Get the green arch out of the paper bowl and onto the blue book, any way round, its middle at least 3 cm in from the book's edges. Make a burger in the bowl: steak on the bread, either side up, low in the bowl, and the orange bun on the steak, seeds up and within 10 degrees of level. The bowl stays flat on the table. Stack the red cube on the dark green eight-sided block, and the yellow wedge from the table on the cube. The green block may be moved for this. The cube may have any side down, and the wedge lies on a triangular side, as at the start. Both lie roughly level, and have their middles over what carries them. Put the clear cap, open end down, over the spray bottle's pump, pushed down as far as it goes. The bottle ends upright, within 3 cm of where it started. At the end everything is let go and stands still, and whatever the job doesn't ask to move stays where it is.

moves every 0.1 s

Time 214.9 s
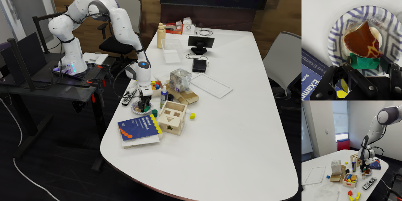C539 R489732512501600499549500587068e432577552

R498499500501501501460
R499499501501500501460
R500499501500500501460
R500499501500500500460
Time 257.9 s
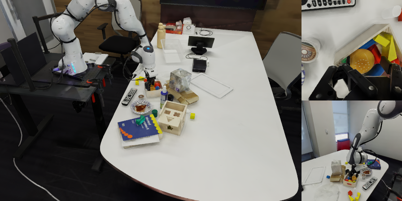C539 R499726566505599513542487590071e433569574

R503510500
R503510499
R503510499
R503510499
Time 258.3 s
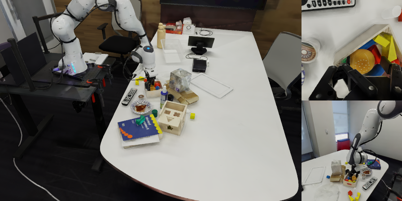C539 R499726566504599512542487590071e433569574

R503510499
R504509500
R504508500
R504508501
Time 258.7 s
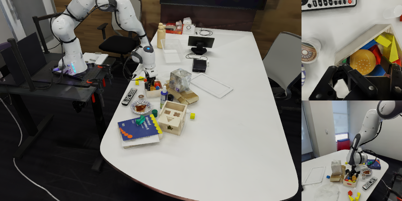C539 R499727566504599512542488590071e433569575

R504507501
R504507501
R504507501
R504507501
R504507501
R504507501
R504507501
R504507501
R504507501
R503504502499501499500
R502502502499502499500
R502499503
R501497503
R501494503
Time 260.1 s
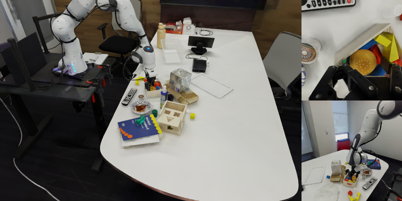C539 R499727566504599511543488589071e433570575

R501492503
R501490502
R501489502
R500489501
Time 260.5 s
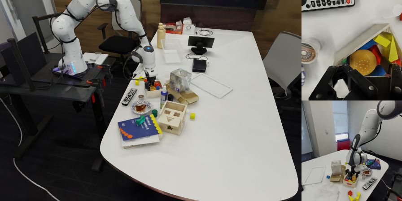C539 R499727566504599511543489589071e433569576

R500489501
R500489501
R500489501
R500489501
R500490501
R498492500
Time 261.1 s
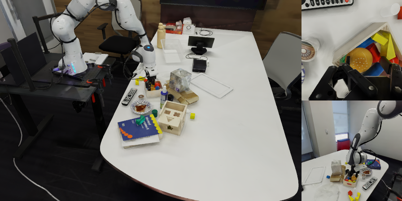C539 R500725566505599511543488589071e433569576

R497494500
R497497500
R498499500
hold
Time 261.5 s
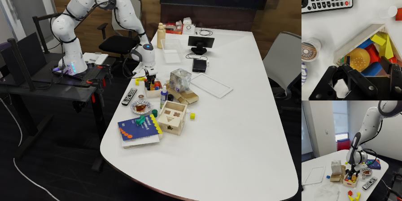C539 R499724566505599511544488589071e432567576

hold
R501502499
R501502499
R501502499
R501502499
R501502500
R501502500
R501502500
R501503496496499502500
R500505493493499504500
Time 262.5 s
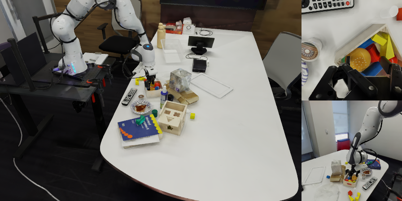C539 R499724565505599509544490589071e432567578

R500506493492500505500
R500508496492500505500
R500509498495500505500
R501511497497500504500
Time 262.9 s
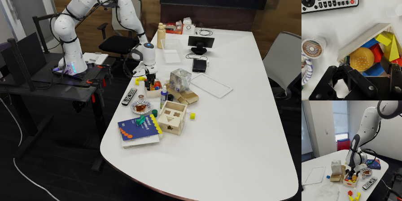C539 R498724564503600501543497590071e433568584

R501511496499500504500
R501511496500501504500
R501510496500501503500
R500510498501501503500
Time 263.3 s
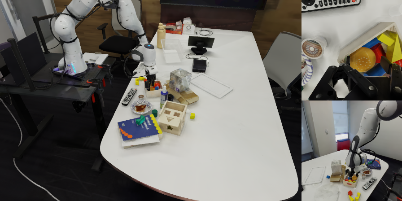C539 R498726564503600500543499590071e433570585

R500509500502500502500
R500508500503500502500
R500507502506500500500
R501506504508500499500
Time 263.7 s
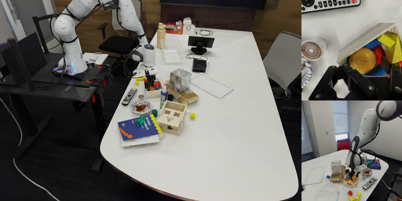C539 R498727564502600502544497590071e434570583

R502505504510500497500
R504503504511501496500
R503503506511500496500
R503503508510500496500
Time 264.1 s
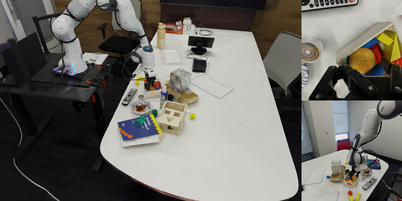C539 R499727564506599510544488589071e433569575

R502504508508499497500
R502504508506499498500
R502505508504499499500
R502505507503499499500
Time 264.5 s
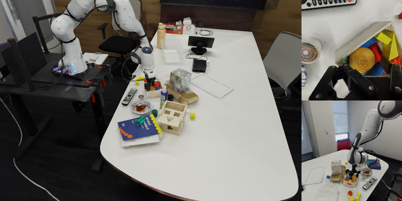C539 R499726565507599514544484588071e433569571

R501506507503499499500
R501506507
R501506507
R501506507
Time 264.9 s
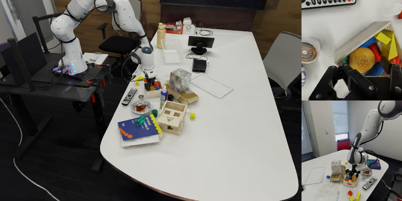C539 R499726565508598515543483589071e433569570

R500506506
R500506506
R500506505
R500506505
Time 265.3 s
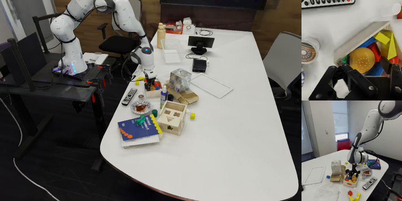C539 R499726565508598516543482588071e433569569

R500506505
R500506504
R500506504
R500506504
R500506504
R499506504
R499506504
R499506504
R499506504
R499506504
R499507502500501501500
R498507501499503502500
R497508500498503502500
R496509499496503503500
R496509498495502504500
R495510497494502504500
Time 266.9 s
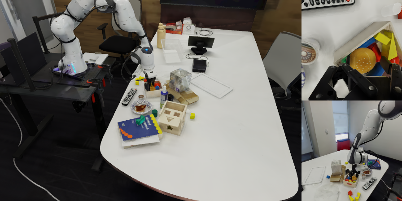C539 R499727565508599514544484588071e433569571

R496509497495501504500
R497507496495501503500
R501502494496501502500
R503499492497502502500
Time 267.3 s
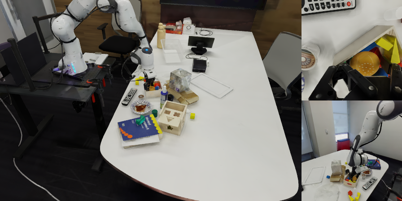C539 R497729566506599512544487589071e434571575

R503499492497502501500
R503499492
R503498494
R502498496
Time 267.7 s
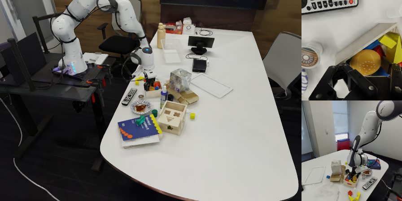C539 R498729564505599509546489588071e434571576

R502498499
R501498500
R501498500
hold
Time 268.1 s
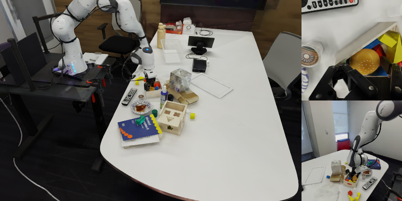C539 R498729564505599509546490588071e434571576

hold
hold
hold
hold
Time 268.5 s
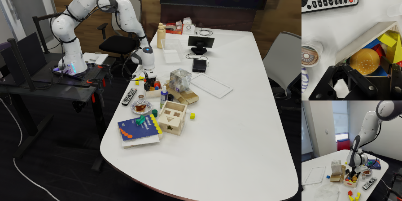C539 R498729564505599509546490588071e434571576

hold
R500499501501499500460
R500499501501499500460
R500499501501499500460
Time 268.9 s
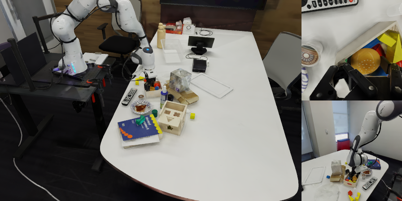C539 R498729564505599509546490588068e434571576

R499500501501500500460
R499500501501500500460
R499500501501500500460
hold
hold
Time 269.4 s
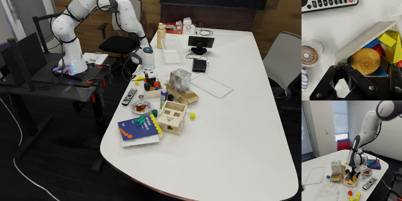C539 R498729564505599509546490588068e434571576

hold
hold
hold
hold
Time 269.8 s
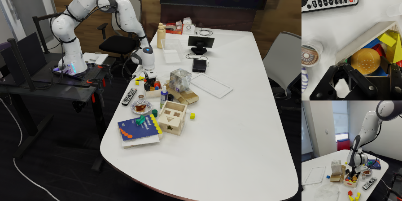C539 R498729564505599510546489588068e434571575

R499487501
R499474501
R498460499
R496450496
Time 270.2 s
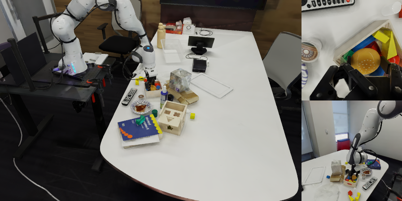C539 R500724565505599511546487588068e432567575

R488444483497500502490
R481442473495500503490
R473460458494501503490
R467478448494502503490
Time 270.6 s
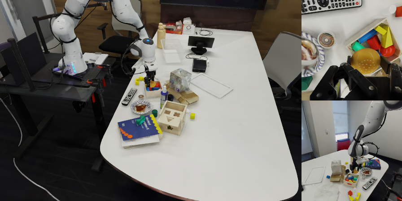C539 R497710556504600509545490589068e426558575

R463499441494502503490
R463512437495500503490
R466519435496500502490
R471523434496500501490
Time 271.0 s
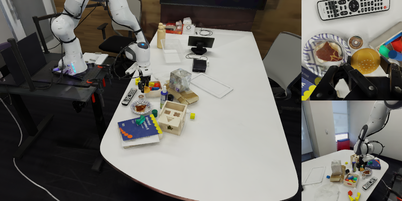C539 R486712538501600507546494588068e425557569

R476526437495500500490
R480527441494499500490
R489526453494499499490
R495524462494499499490
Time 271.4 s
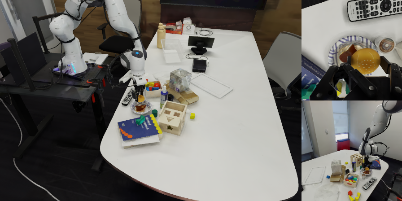C539 R478718522499600505547496588068e426561560

R502520473494499499490
R505518481495499499490
R508512487495499499490
R508508490495499498490
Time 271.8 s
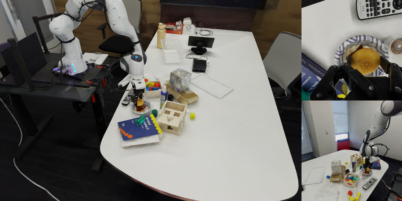C539 R476722518498600504546498589068e427564558

R508505491496500498490
R507504492496500498490
R507504492496500498490
R507504492496500498490
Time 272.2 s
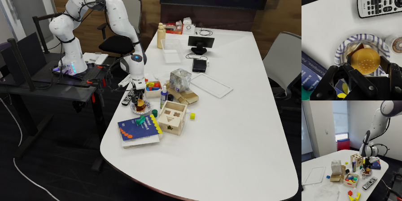C539 R477723517499600502546499589068e428565558

R505504494497500499490
R503503496
R502502498
hold
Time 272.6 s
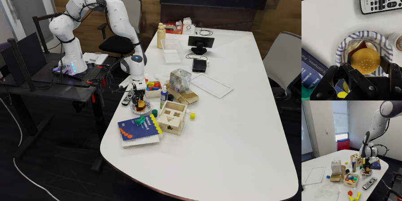C539 R478724516500600500545500589068e428566558

hold
hold
hold
hold
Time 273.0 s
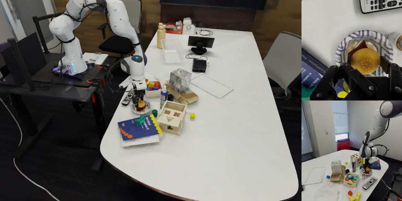C539 R479724516500600500546500589068e428566558

hold
hold
hold
R499499499
R498499499
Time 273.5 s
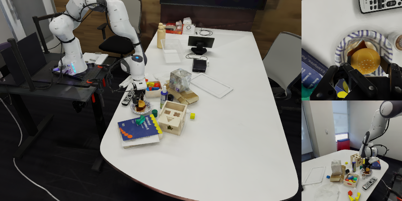C539 R479724516500600500546500589068e428566558

R498499499
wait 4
R499504501
R500509501
R500509500
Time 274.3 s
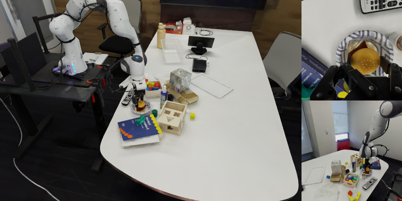C539 R478724516499600500546500589068e429567558

R501512500
R502513500
R504514499
R506513499
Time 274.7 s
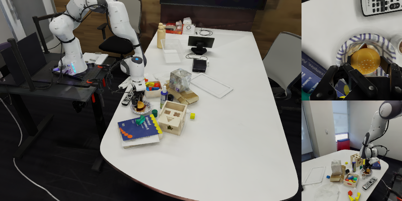C539 R477727516498600500546501589068e429568558

R507512499
R507512499
R506512499
R506511500
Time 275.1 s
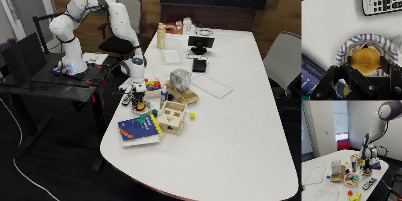C539 R477729516498600499546501589068e430570558

R506509500
R506507499
R506506499
R506505499
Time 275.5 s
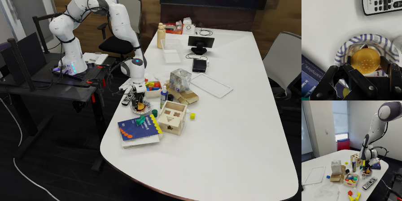C539 R477730516498600499545501589068e431571557

R505504499
R503503499
R502502499
hold
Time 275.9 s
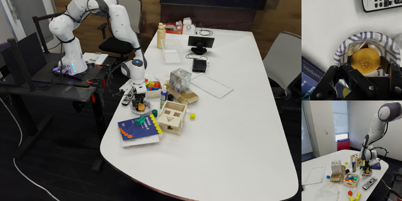C539 R478731516499600500546500589068e431572556

hold
hold
hold
hold
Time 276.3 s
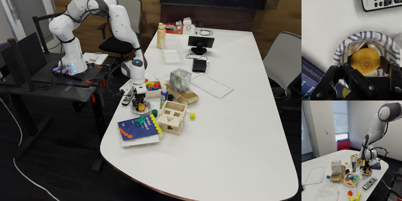C539 R478731516500600500546500589068e431572556

hold
R499499500500500500514
R499499500500500500512
R499499500500500500512
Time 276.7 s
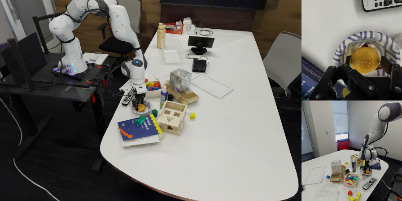C539 R478731516500600500546500589076e431572556

R499499500500500500507
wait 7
R499484501
R499469502
R500452511500510500500
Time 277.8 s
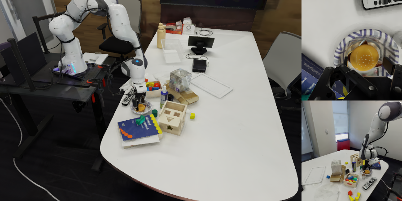C539 R480728515501600499547500588080e430570557

R498440521500521501500
R498446546501530502500
R499455566502534502500
R499472580502532503500
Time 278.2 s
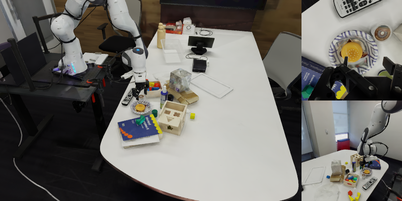C539 R483714525502600499568499573080e426560568

R497484584502529503500
R497492582501529503500
R498496578501531503500
R500497574500532502469
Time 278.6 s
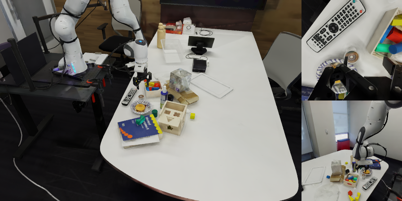C539 R484713551501600500586499550078e425556584

R501497573500533502469
R502497573500533502471
R503498573500532502481
R504502573500531502490
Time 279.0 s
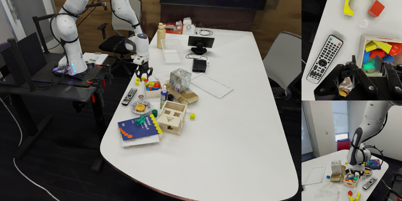C539 R486712575501600500598499521048e422556599

R504507572500531502500
R505518566500533502500
R508527561500534502500
R509533544499531503500
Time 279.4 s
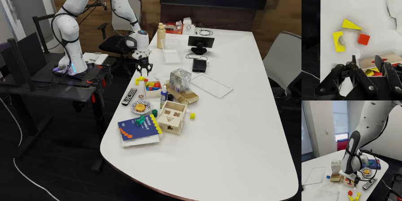C539 R486715596502600501599498490048e419559612

R509535530499527503500
R509531516499520503500e512530516
R508525508500515502500e511524509
R507516505501510502500
